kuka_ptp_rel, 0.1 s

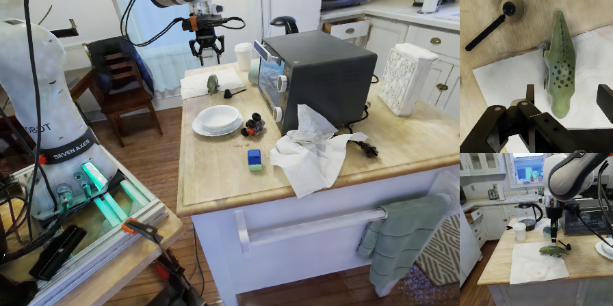R joints 18 21 -7 -113 1 134 -29, 598 126 117, 0 -1 -100, -65 76 -1, 66. Camera -27 -644 392, 51 61 -61, 69 -71 -12

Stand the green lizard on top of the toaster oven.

PTP_REL {A1 -0.01, A2 -0.03, A3 0.02, A4 -0.03, A5 -0.11, A6 -0.03, A7 0.03}
GRIP(66.4)
